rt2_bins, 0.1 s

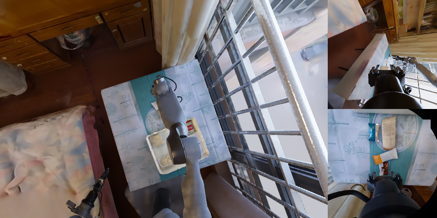R 621 -470 50, 22 -7 -97, 26 97 -1, 65. L 416 48 156, 38 -82 -43, 18 -39 90, 46. Camera 413 -333 1361, 7 -6 -100, -62 -79 1

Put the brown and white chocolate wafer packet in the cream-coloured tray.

0 128 128 128 128 128 128 68 128 128 128 128 128 128 121
